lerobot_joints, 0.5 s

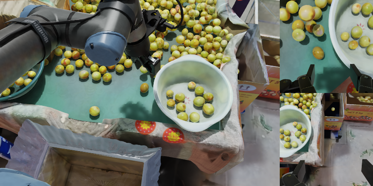R joints -72 -54 -113 -77 82 16, 372 -365 410, 46 0 -89, -1 -100 0, 88. L joints -98 -110 -94 -63 77 29, 580 24 155, 1 -23 -97, -62 -76 18, 58. Camera 154 15 757, 49 3 -87, 8 -100 1
{"right_j1.pos": -72.2, "right_j2.pos": -54.0, "right_j3.pos": -113.1, "right_j4.pos": -76.7, "right_j5.pos": 81.8, "right_j6.pos": 15.6, "right_grip.pos": 100, "left_j1.pos": -98.5, "left_j2.pos": -110.2, "left_j3.pos": -94.1, "left_j4.pos": -63.1, "left_j5.pos": 76.9, "left_j6.pos": 28.8, "left_grip.pos": 66}

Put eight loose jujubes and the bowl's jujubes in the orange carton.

{"right_j1.pos": -72.2, "right_j2.pos": -54.0, "right_j3.pos": -113.1, "right_j4.pos": -76.7, "right_j5.pos": 81.8, "right_j6.pos": 15.6, "right_grip.pos": 100, "left_j1.pos": -94.1, "left_j2.pos": -112.3, "left_j3.pos": -102.0, "left_j4.pos": -51.1, "left_j5.pos": 70.9, "left_j6.pos": 59.4, "left_grip.pos": 66}
